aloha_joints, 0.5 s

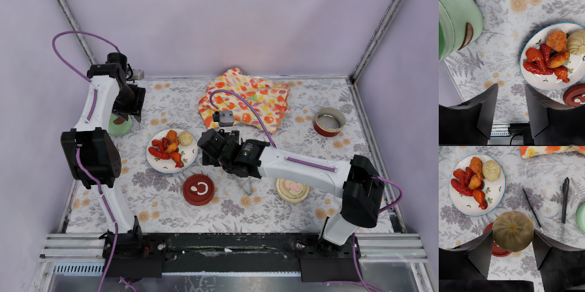R joints 63 95 77 -30 32 45, 256 45 183, 73 25 -63, 18 -97 -18, 58. L joints 4 111 106 -67 2 11, 405 335 177, 32 0 -95, -13 -99 -4, 42. Camera -176 19 937, 52 2 -86, 0 -100 -2
[0.065, 1.933, 1.852, -1.170, 0.037, 0.188, 0.49, 1.096, 1.666, 1.336, -0.527, 0.560, 0.780, 0.67]

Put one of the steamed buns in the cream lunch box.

[-0.085, 1.793, 1.464, -0.896, 0.042, 0.227, 0.50, 0.967, 1.336, 0.993, -0.453, 0.412, 0.618, 0.65]
